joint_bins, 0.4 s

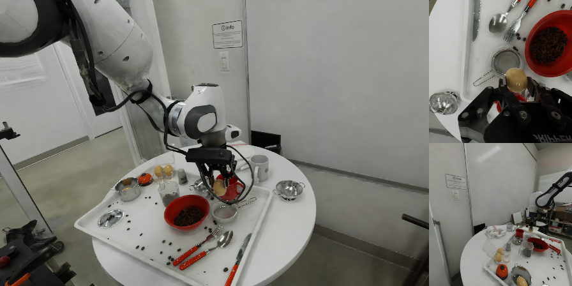R joints -21 45 9 -98 -11 144 -21, 646 -148 144, 0 0 -100, -26 97 0, 40. Camera 137 -514 610, 73 52 -44, 53 -84 -11

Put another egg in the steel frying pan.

129 153 123 143 127 138 126 0
